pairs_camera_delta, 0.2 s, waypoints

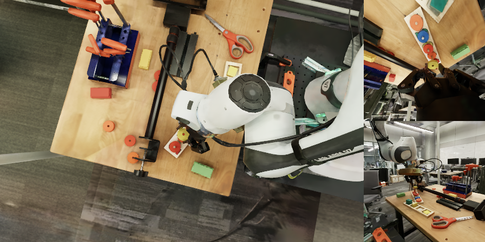R 6 37 723, -30 24 92, 41 90 -10, 36. Camera 812, 0 -10 -100

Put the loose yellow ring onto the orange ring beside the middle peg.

position x=-1 y=+4 z=-9 rotation rx=+0.0 ry=-0.8 rz=-3.0 grip=-35
